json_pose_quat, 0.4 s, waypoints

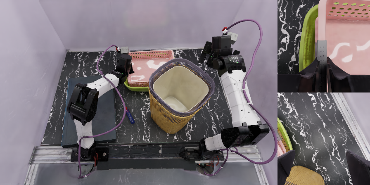R 363 -332 315, 72 -37 -59, -45 -89 0, 92. L 499 100 125, 87 -7 -48, 1 -99 15, 12. Camera -181 25 951, 51 1 -86, -1 -100 -2
{"right": {"position": [0.363, -0.332, 0.315], "rotation": [0.107, 0.868, -0.207, 0.440], "gripper": 0.092}, "left": {"position": [0.499, 0.100, 0.125], "rotation": [0.063, 0.860, 0.042, 0.504], "gripper": 0.012}}

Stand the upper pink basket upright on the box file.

{"right": {"position": [0.363, -0.332, 0.316]}, "left": {"position": [0.494, 0.103, 0.159], "rotation": [0.061, 0.862, 0.040, 0.501], "gripper": 0.000}}
